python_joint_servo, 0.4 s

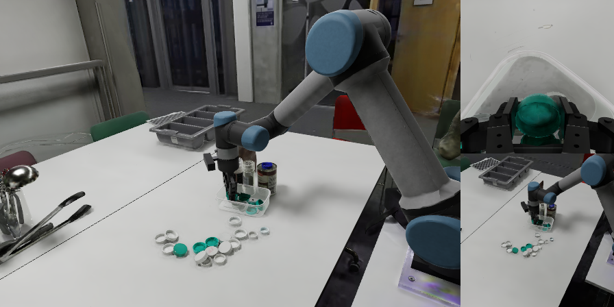R joints -189 -54 98 -134 -90 -60, 643 30 41, 0 0 -100, 77 -64 0, 36. Camera 69 754 617, 56 -72 -41, -80 -59 -6
arm.servo_j([-3.306, -0.942, 1.715, -2.342, -1.568, -1.039])
arm.gripper.move(0.036)

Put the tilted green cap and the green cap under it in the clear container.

arm.servo_j([-3.303, -0.987, 1.703, -2.284, -1.568, -1.017])
arm.gripper.move(0.051)
